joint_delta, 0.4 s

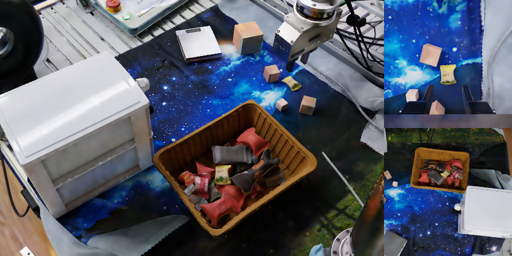R joints -39 -80 101 -112 -90 -32, 485 -246 69, 1 0 -100, -12 -99 0, 41. Camera 123 411 724, 46 -40 -79, -65 -76 1

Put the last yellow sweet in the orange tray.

R500525538438501499500
